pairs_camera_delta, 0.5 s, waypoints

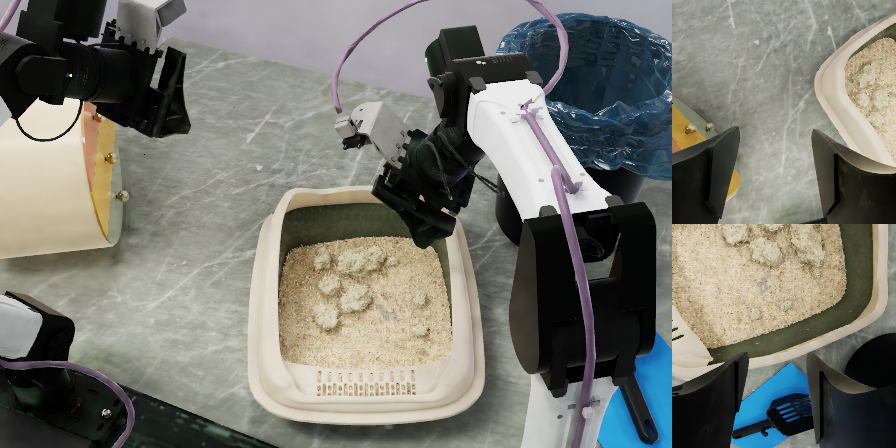R 106 -6 982, -38 45 81, 31 -76 57, 52. L -207 -136 996, 50 -6 87, 80 42 -43, 60. Camera 903, -2 -69 -73

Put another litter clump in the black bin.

R: position x=+4 y=+105 z=+71 rotation rx=-11.4 ry=+4.0 rz=-24.1 grip=+1 | L: position x=+0 y=+0 z=+0 rotation rx=+0.1 ry=-0.1 rz=+0.0 grip=-1
